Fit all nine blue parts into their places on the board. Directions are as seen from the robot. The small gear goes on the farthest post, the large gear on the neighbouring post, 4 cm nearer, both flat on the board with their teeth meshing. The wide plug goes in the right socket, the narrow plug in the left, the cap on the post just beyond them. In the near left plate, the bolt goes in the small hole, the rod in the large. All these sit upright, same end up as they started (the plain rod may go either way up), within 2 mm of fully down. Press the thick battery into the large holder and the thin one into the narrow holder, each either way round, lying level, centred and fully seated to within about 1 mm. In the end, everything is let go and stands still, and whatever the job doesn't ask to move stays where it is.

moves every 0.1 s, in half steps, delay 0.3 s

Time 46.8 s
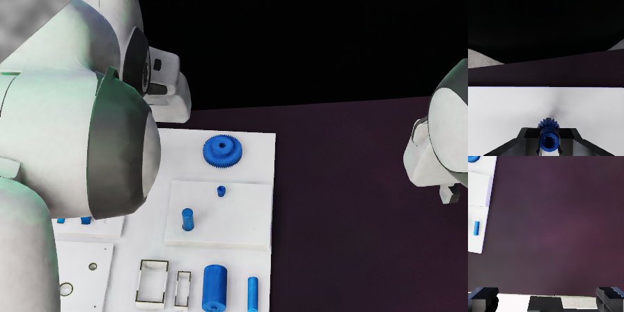C553 R569672369501600497599500513078e583583257 L459736442500600500600500495014e459620343

L500516502
L500516502
L500510502
L500504502
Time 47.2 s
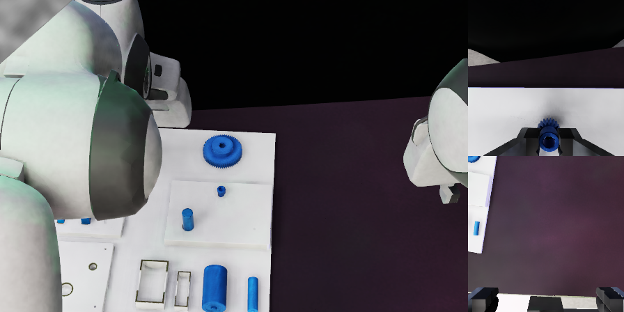C553 R569672369501600497599500513078e583583257 L459739442500600500600500495014e459622344

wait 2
L500500502500500500514
L500500502500500500510
L500488500500500500509
L500474500
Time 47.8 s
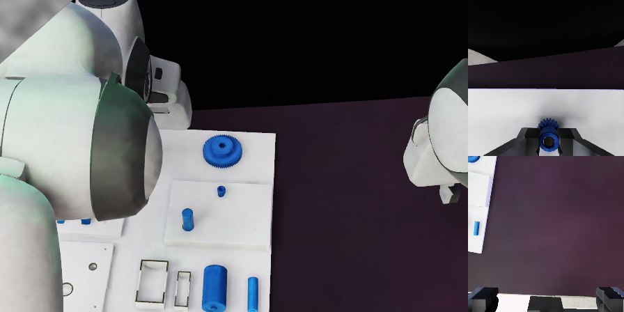C553 R569672369501600497599500513078e583583257 L459740442500600500600500495014e459622344

L525460495
L547460492
L586476487500500502516
L607492485500500502516
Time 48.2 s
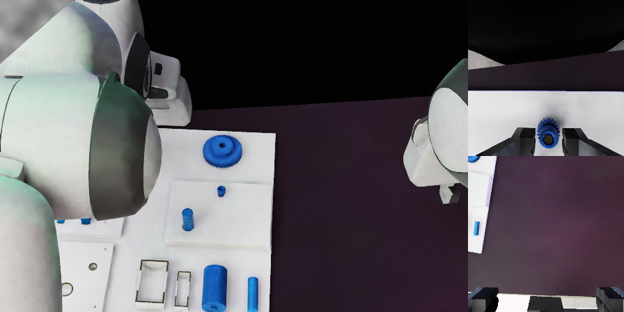C553 R569672369501600497599500513078e583583257 L460736443501600501600499495022e461621343

L611500486500500502517
L600500488500498502507
L575504493500498502505
L561508496
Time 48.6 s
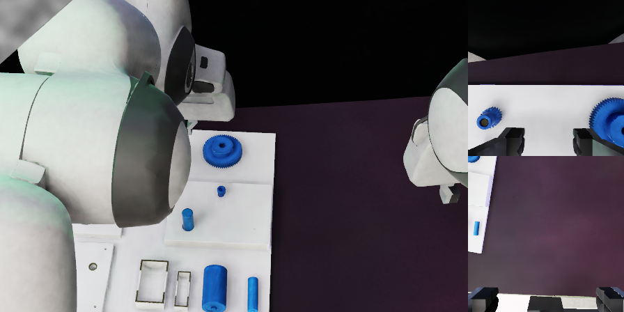C553 R569672369501600497599500513078e583583257 L485733440501600500600499495043e468619341

L532512498
L514512500
L500506500
hold
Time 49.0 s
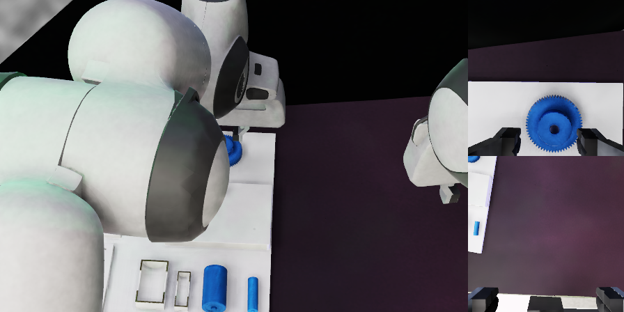C553 R569672369501600497599500513078e583583257 L496735439500600500600500495046e473620341

hold
hold
L498506498
L499516496
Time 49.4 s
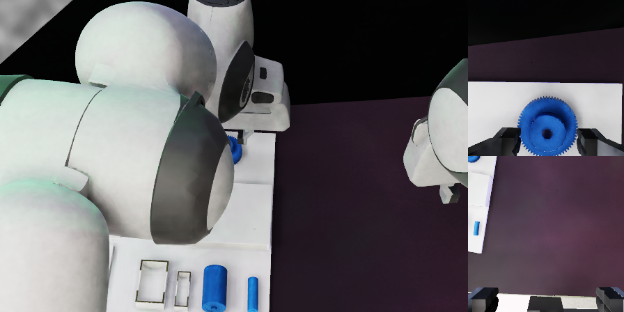C553 R569672369501600497599500513078e583583257 L496736439500600500600500495046e474622341

L498522498
L500520500
L500510502
L500504502
L500500502500500500460
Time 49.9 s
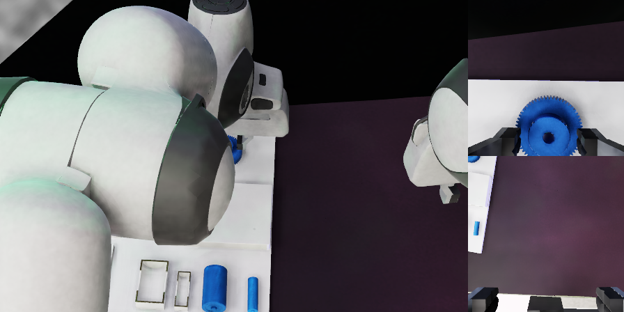C553 R569672369501600497599500513078e583583257 L496739438500600500600500495046e474623342

L500500502500500500460
L500500502500500500467
L500500500500500500467
L500500500500500500467
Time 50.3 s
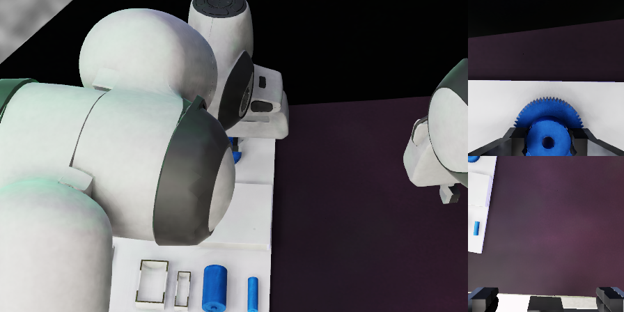C553 R569672369501600497599500513078e583583257 L496740438500600500600500495033e474624342

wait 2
L500486500
L500472500
L482456496
L463454491
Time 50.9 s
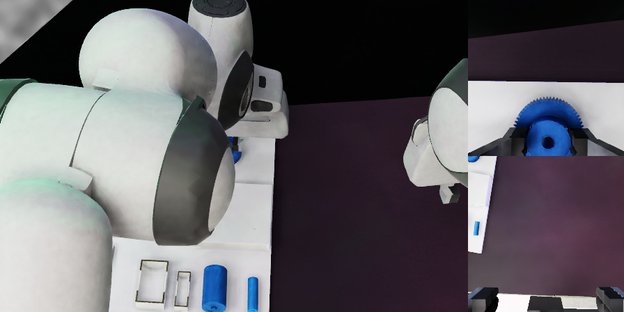C553 R569672369501600497599500513078e583583257 L496739439500600500600500495033e474622342

L415472485
L385488482
L372500480
L382500479
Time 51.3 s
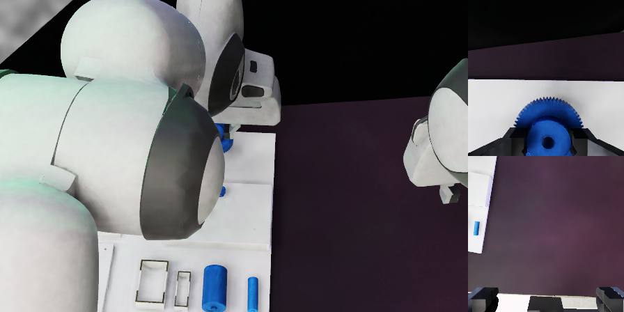C553 R569672369501600497599500513078e583583257 L484731437500600500600500495033e468616339

L409502483
L427508487
L461514493
L480516496
